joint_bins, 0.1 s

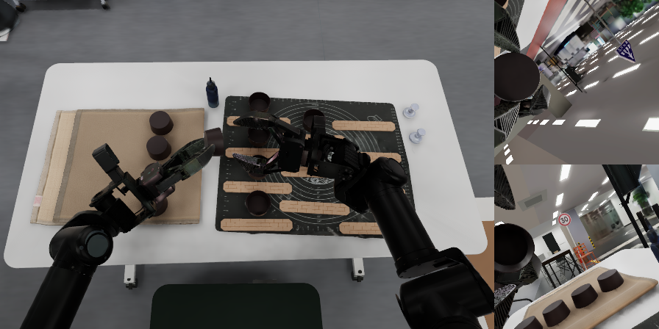R joints -29 -21 26 -58 -152 62 -28, 486 18 183, 24 97 -9, -48 3 -88, 84. L joints -1 25 -14 -93 65 19 -42, 472 55 189, 55 -81 19, -63 -25 73, 58. Camera 152 -1 854, 38 -3 -93, -2 -100 2

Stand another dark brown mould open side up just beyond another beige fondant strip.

128 128 128 128 128 128 128 230 128 128 128 128 128 128 128 130
